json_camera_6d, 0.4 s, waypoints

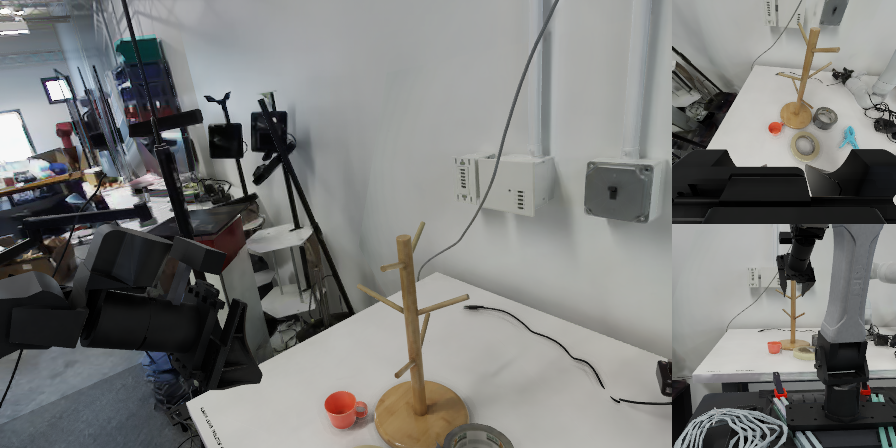R -123 188 526, 69 28 67, 66 13 -74, 58. Camera 578, -15 -93 -32
{"arm": {"position": [-0.123, 0.188, 0.526], "rotation": [0.290, -0.953, 0.094, 0.660, 0.128, -0.740], "gripper": 0.058}}

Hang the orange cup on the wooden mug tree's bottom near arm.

{"arm": {"position": [-0.059, 0.278, 0.673], "rotation": [0.156, -0.943, 0.292, 0.784, -0.062, -0.618], "gripper": 0.041}}
